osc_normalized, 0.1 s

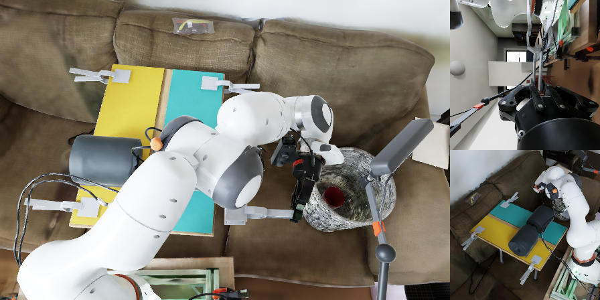R 195 -439 621, -94 33 0, 0 1 -100, 21. Camera 3 -204 1413, 43 -6 -90, -1 -100 6

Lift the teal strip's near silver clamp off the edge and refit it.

[-0.001, -0.016, -0.129, -0.004, 0.001, -0.007, 1.00]
